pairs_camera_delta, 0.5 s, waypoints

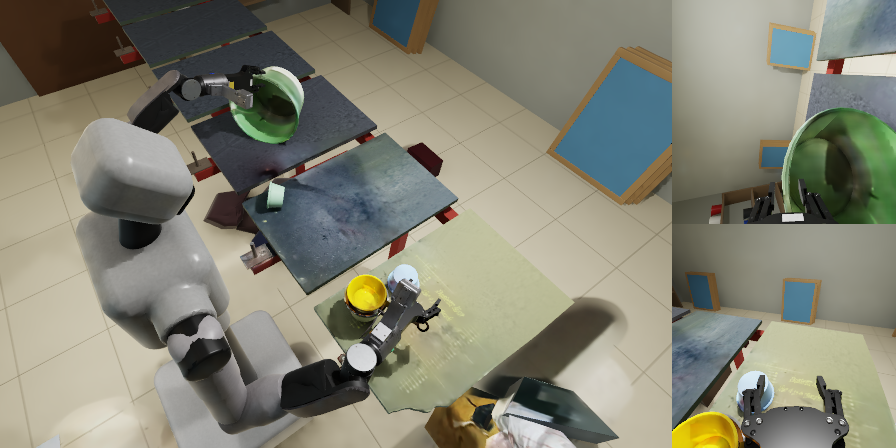R 203 165 923, 62 -42 66, 76 53 -37, 70. L -243 -469 1266, 68 -33 65, -18 79 59, 33. Camera 992, 1 -59 -81

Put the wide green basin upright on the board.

L: position x=+7 y=-15 z=+21 rotation rx=+0.1 ry=-0.1 rz=+0.1 grip=-1
